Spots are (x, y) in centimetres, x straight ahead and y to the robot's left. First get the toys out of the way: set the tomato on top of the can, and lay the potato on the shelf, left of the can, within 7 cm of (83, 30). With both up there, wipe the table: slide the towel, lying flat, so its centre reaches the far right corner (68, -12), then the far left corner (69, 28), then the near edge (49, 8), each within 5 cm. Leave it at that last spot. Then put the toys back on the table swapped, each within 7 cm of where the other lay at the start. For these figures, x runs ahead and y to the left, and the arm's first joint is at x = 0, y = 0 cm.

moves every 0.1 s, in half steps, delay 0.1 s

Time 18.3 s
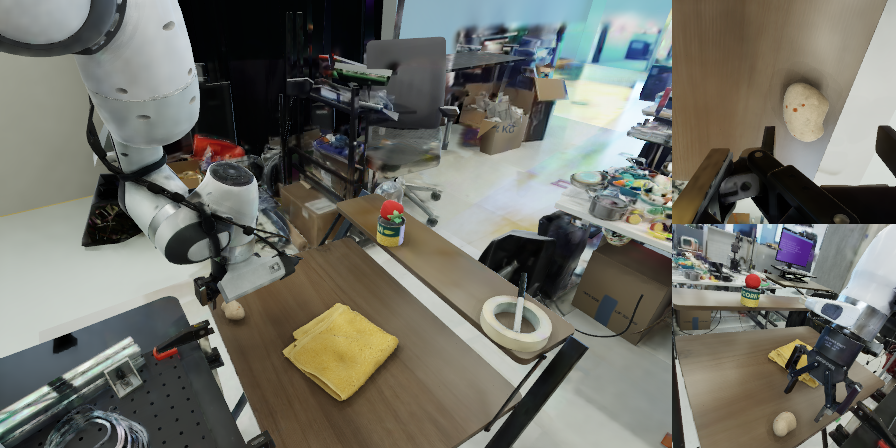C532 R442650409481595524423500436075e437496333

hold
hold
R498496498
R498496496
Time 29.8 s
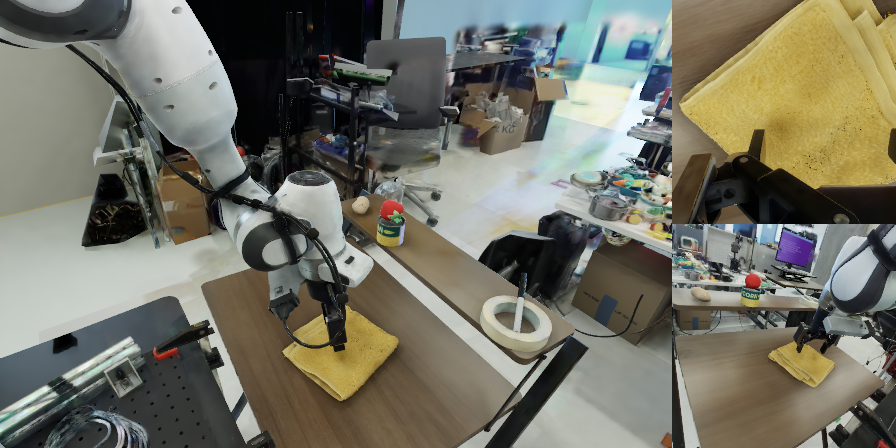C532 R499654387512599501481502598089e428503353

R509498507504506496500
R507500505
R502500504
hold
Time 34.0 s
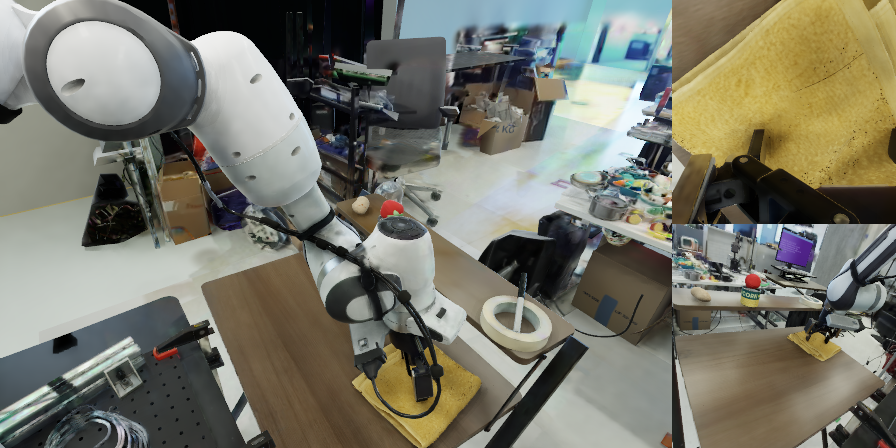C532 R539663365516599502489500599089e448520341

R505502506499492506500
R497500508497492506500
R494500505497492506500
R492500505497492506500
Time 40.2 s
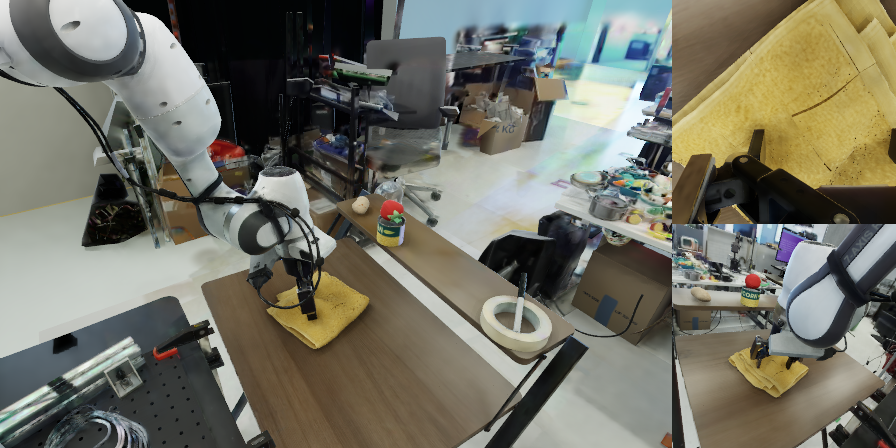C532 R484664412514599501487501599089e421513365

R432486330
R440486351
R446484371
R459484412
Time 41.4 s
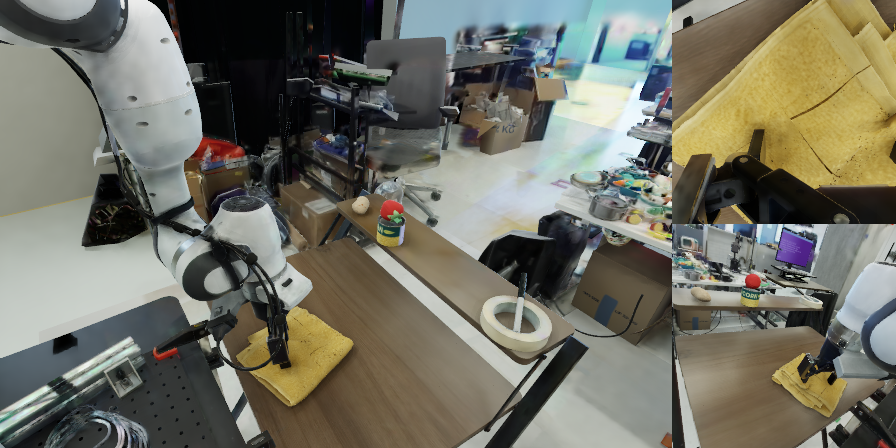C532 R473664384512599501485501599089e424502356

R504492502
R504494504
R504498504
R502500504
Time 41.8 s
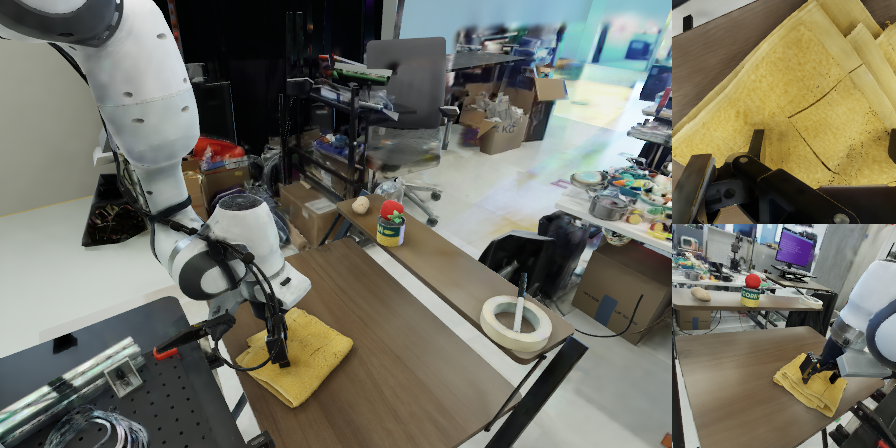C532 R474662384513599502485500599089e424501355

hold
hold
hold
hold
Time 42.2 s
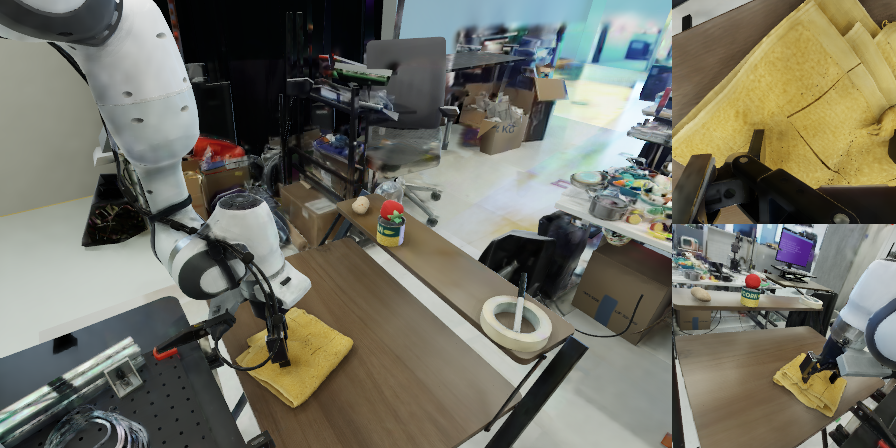C532 R474662384513599502485500599089e424501355

hold
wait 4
R504470504500498498500
R507438507
R525402524500488498500
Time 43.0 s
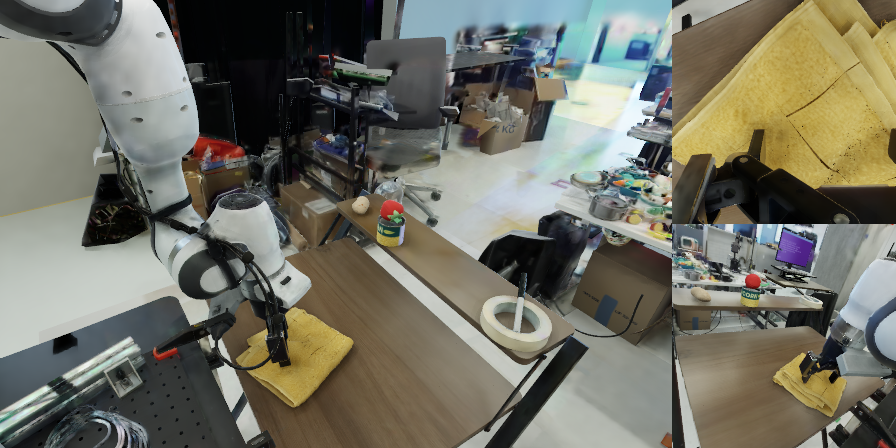C532 R475661386514599503485499599089e422499354

R536378534498482500500
R547368543496474502492
R558366550496468502492
R566374553494462503495
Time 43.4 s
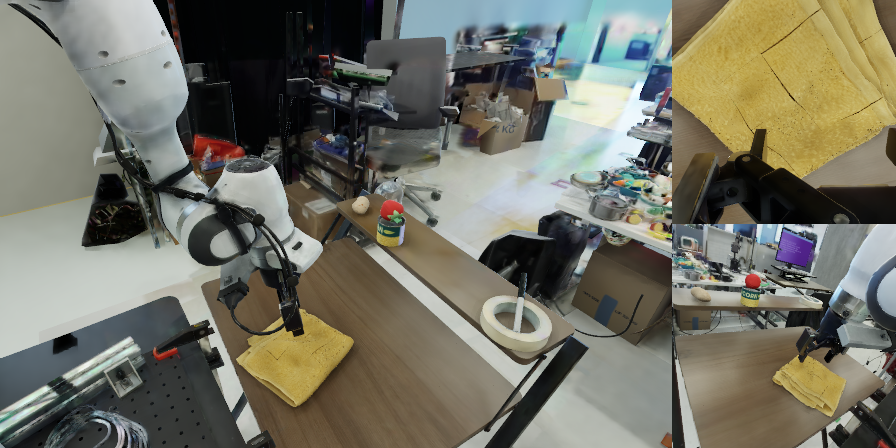C532 R482643394515599506474498596080e418492349

R570384553494458503500
R576392554494456503500
R578398558494454501500
R581402562494452501500
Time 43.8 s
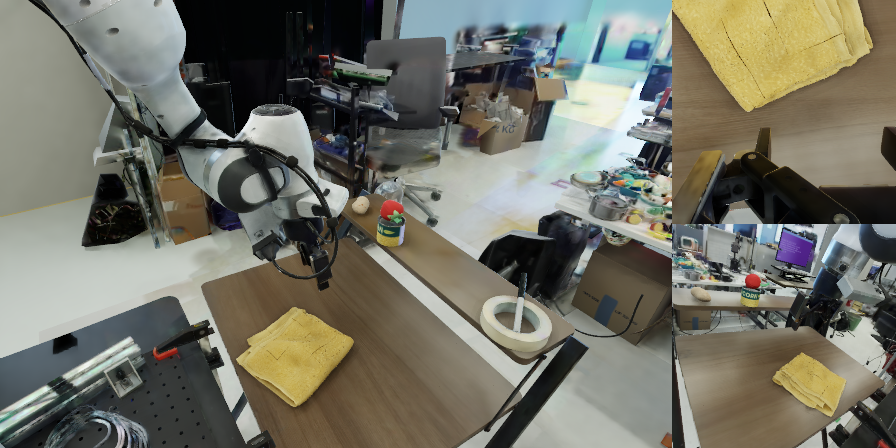C532 R492625405514599510453498588081e417486343

R583406564494452501500
R585410567494452501500
R590414569494452501500
R596422574492454499500
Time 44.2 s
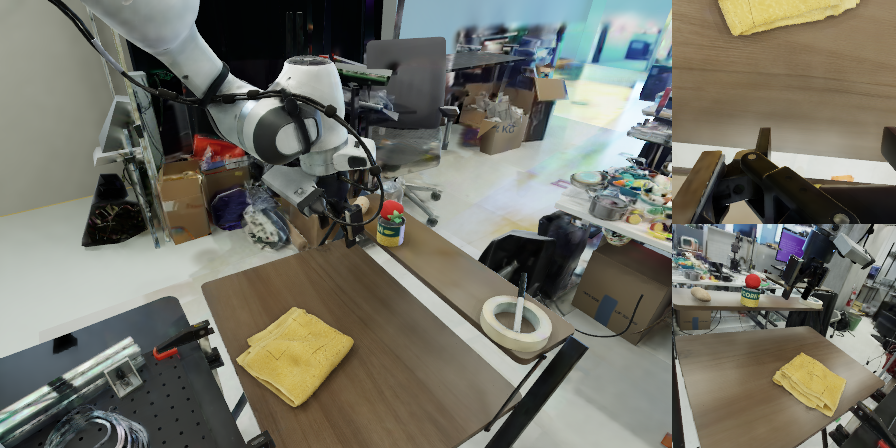C532 R503609416512598514433497574081e419487341

R603432578492456499500
R609450585492458499500
R614462591492460499500
R616496590492466499500
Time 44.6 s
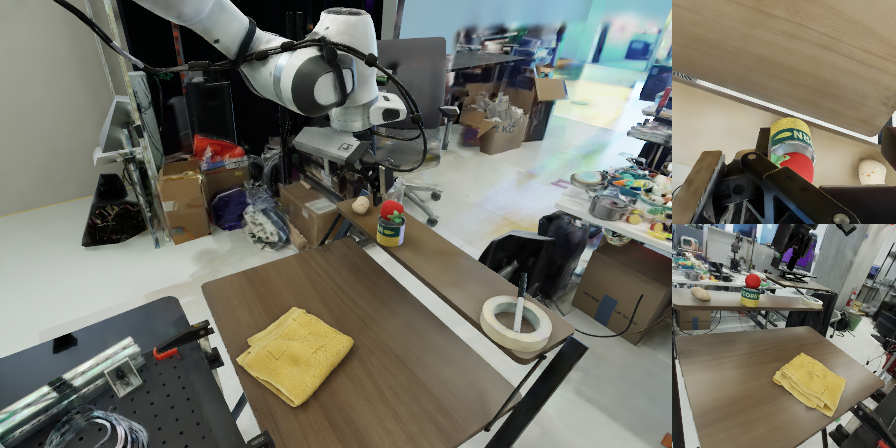C532 R515595429510598517418498557081e425493343

R614524589492472499500
R593556565492480499500
R573576545492484499500
R550566521492492499500
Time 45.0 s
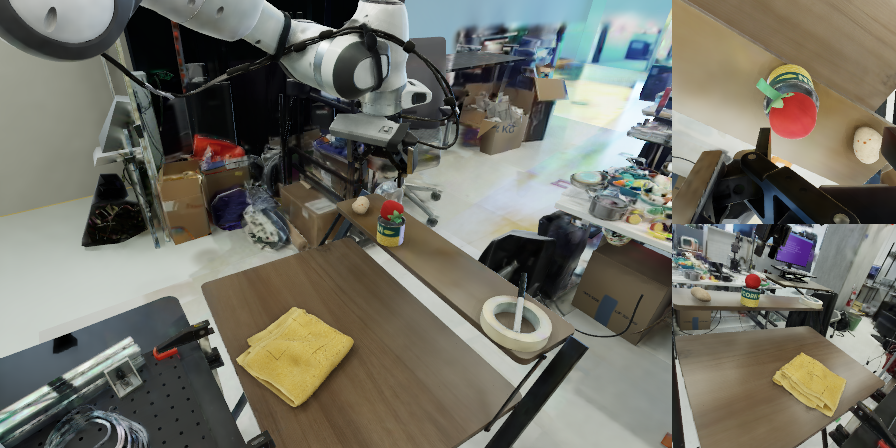C532 R526597441507598518411498546081e434506349

R535544504492496499500
R526520495492498499500
R519508490492500499500
R515504486492500499500
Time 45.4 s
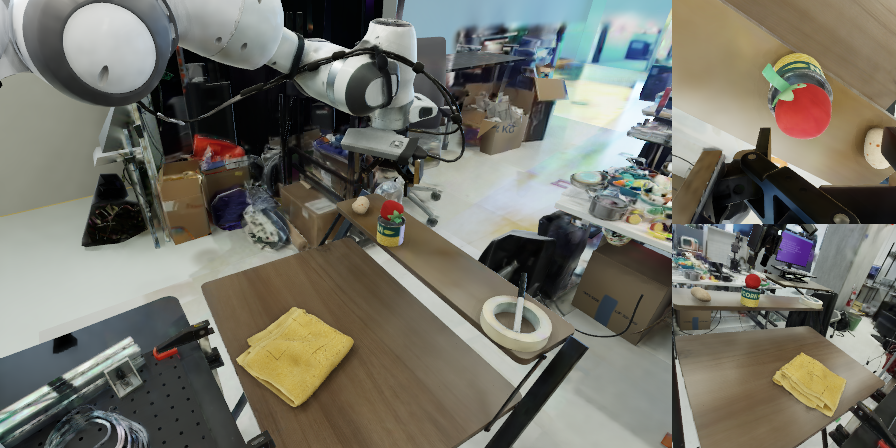C532 R529602443507598518410498544081e437514352

R512510485492500499500
R511512487494502501500
R507512491
R504508496
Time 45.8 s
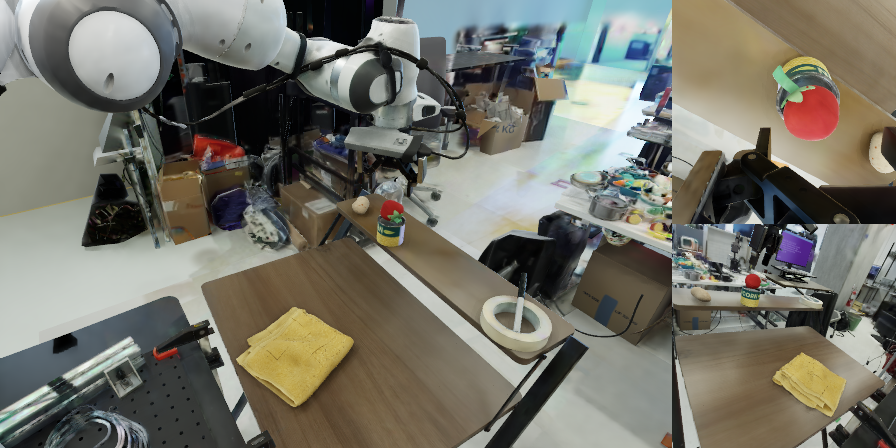C532 R531602441507599515410500543081e438515352

hold
hold
R496496502
R496496500
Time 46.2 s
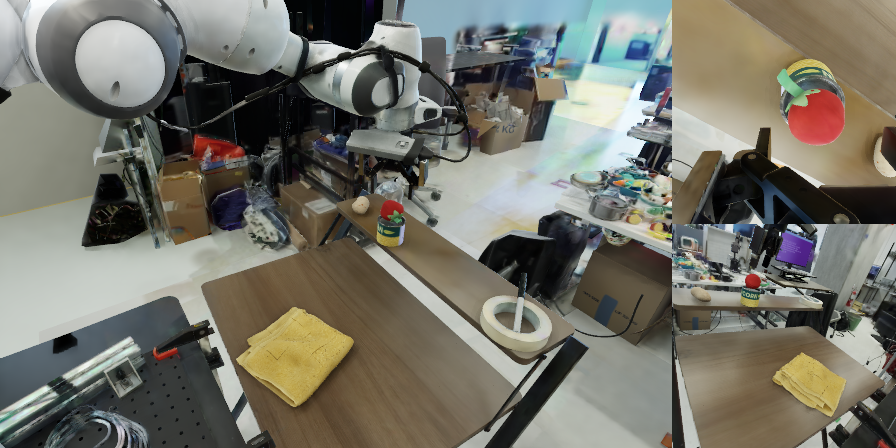C532 R531603441507599515410500544081e438516352

hold
hold
hold
hold
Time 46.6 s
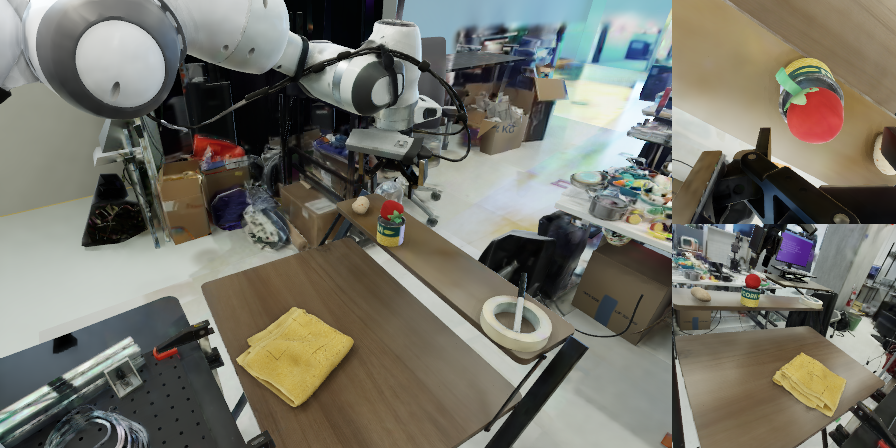C532 R531603441507599515410500544081e439517352

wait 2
R500526502
R502552504
R505568508
R507578511
R514566517
R518552520503500494500
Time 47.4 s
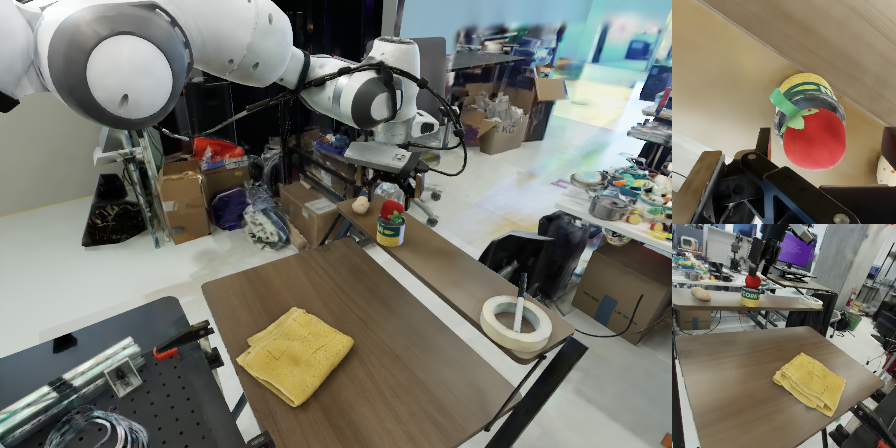C532 R529612441505599513410498544081e439520353

R520530520505500493500
R520516518505500493500
R518506516505500493500
R518502516505500493500
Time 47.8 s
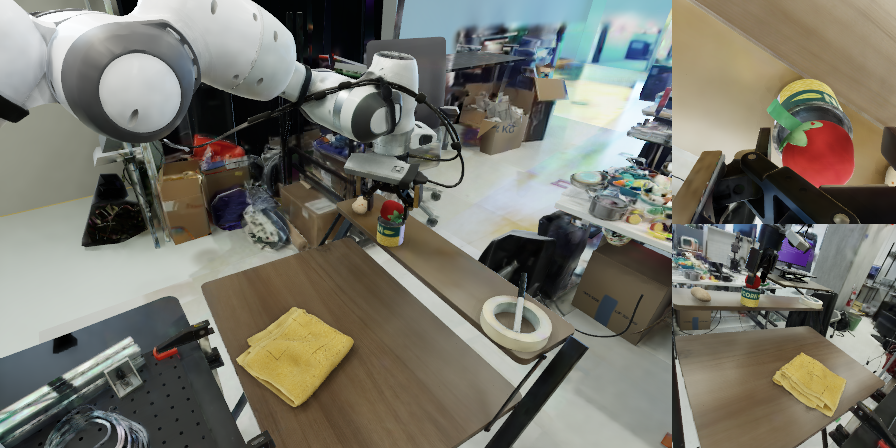C532 R530616441505599513410499544081e440522354

R518504514505500493500
R516506514503500494500
R513506511504500496460
R509506507502500498460
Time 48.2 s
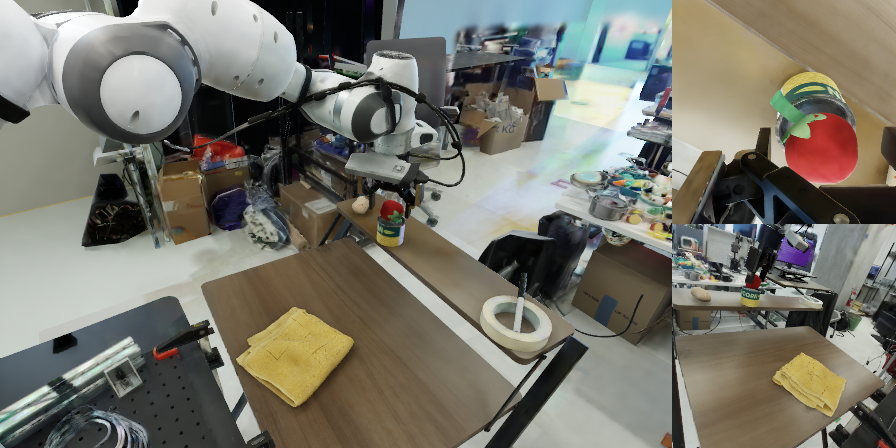C532 R531616443507599514410500544078e440523354

R506504503502500498460
R504502502500500500460
R502500500500500500460
R500498498500500500460
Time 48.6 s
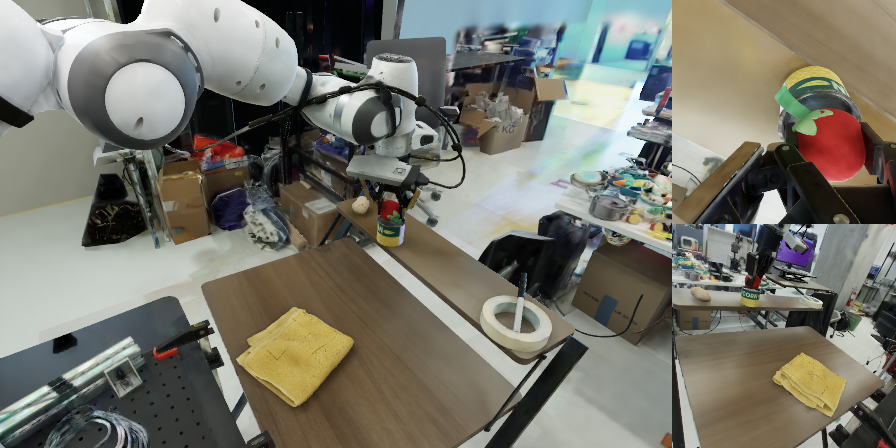C532 R532616443508599515410500544043e440524355

R498498498498500500460
R498498498498500500460
R498498496498500500460
R498500496
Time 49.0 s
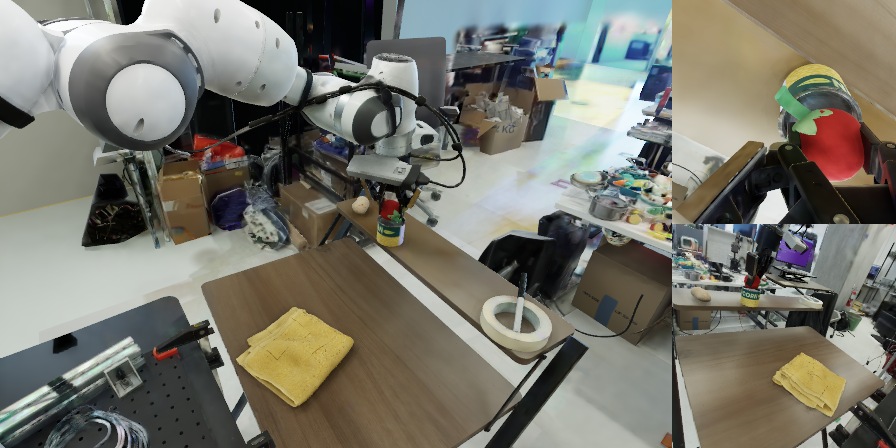C532 R532616443508599515410501544043e440524355

R498500496
R498500496
R498500496
R498490498
R498480498
R500460500
R502444500
R489432495
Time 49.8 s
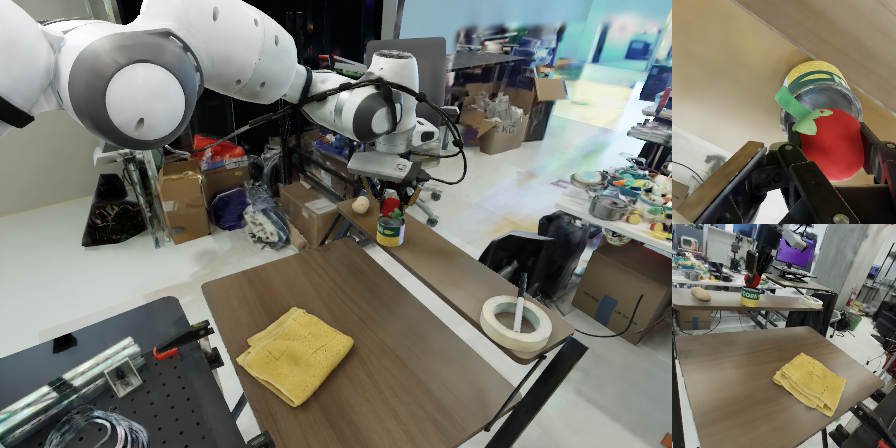C532 R533613444509598515410501544043e440523355

R477424490
R431450477
R387480462
R352512447
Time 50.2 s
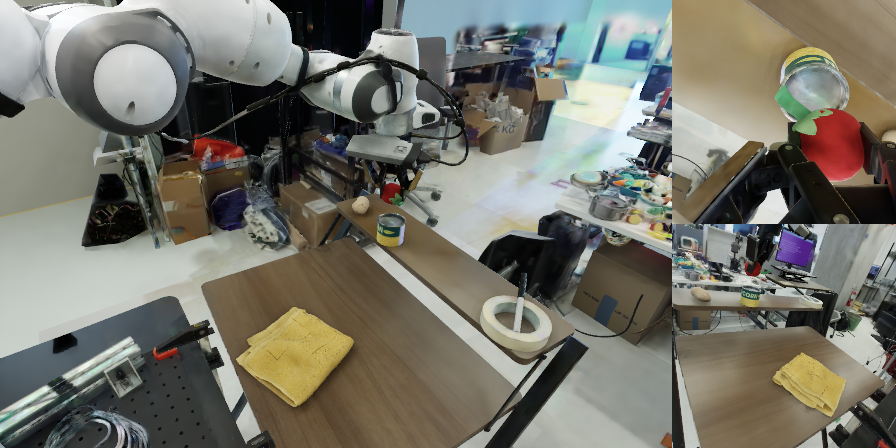C532 R529606444509598515410501544043e437517354

R332530435
R321544424
R312556413
R312562409
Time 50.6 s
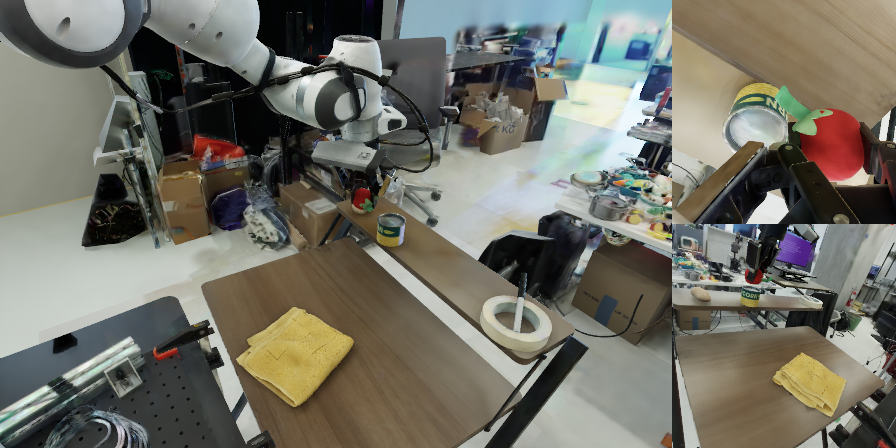C532 R510612440508599515410501544043e429503351

R320556414
R329552421
R335548427
R340552430
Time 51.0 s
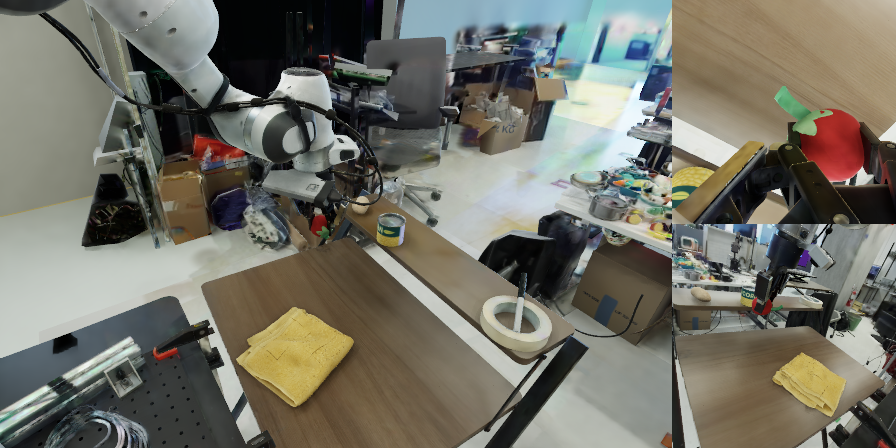C532 R486624432507599513410501544043e422494348

R344554434
R351560437
R357564439
R365570442
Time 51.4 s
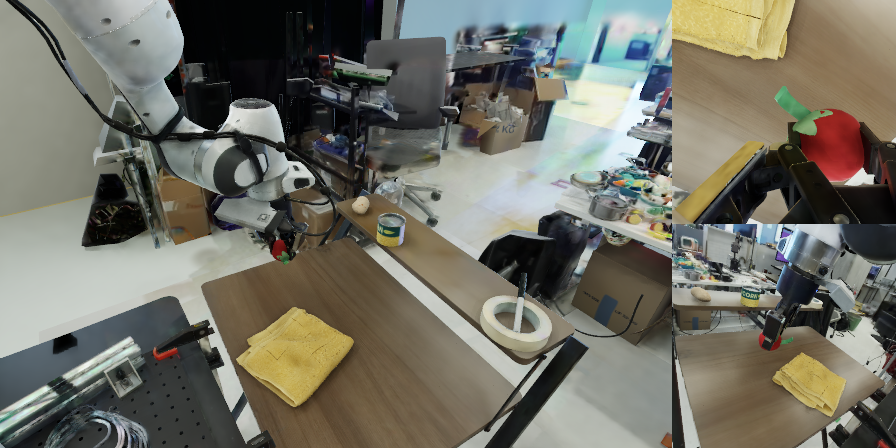C532 R465636425507599513410500544043e416491349

R374576445
R397580455
R416586463
R447578475
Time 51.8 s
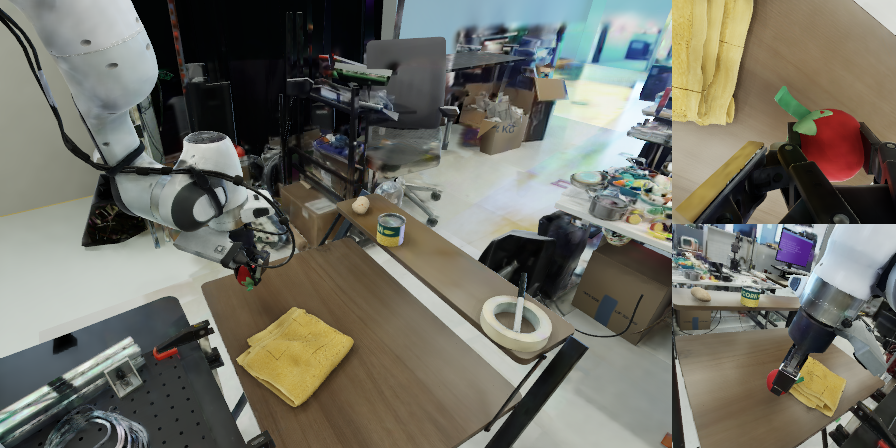C532 R447648418507599513410501544043e413493354

R468570483
R487554491
R496544496
R500532502
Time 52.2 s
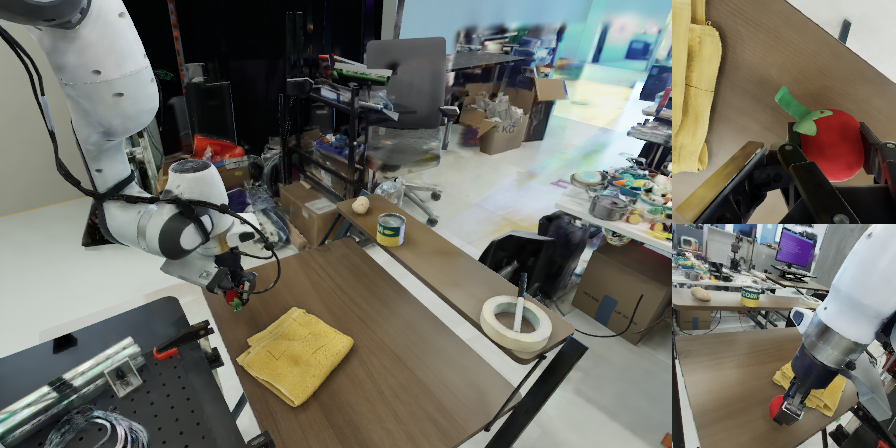C532 R443658415507599513410501544043e413498360

R503524506
R503514508
R501508508
R501502508
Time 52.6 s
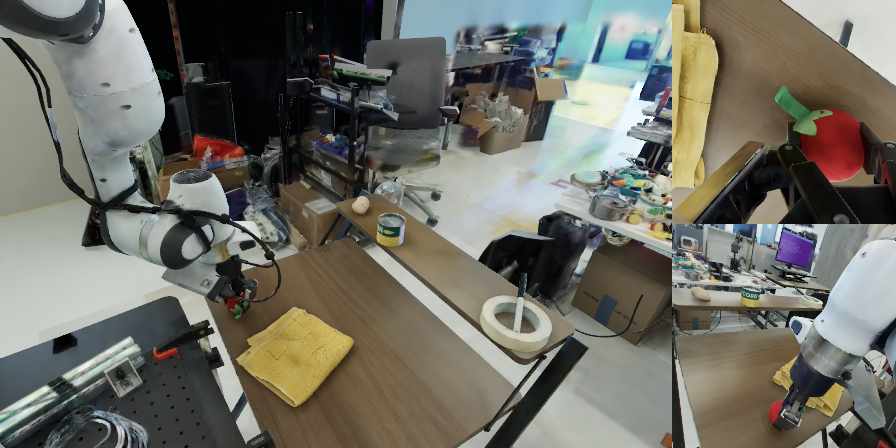C532 R443661415507599513410501544043e414501361

R499500508
R499500506
R499500506
hold
